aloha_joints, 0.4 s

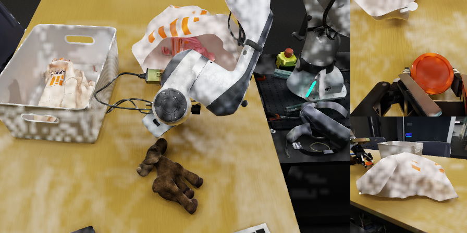R joints 22 36 21 -94 -40 91 -28, 502 246 39, -6 -67 -74, -100 9 0, 52. Camera 510 928 764, 0 -67 -74, -100 0 0
[0.383, 0.635, 0.368, -1.636, -0.696, 1.596, -0.492, 0.62]

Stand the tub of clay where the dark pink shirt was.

[0.382, 0.635, 0.368, -1.641, -0.696, 1.600, -0.490, 0.93]
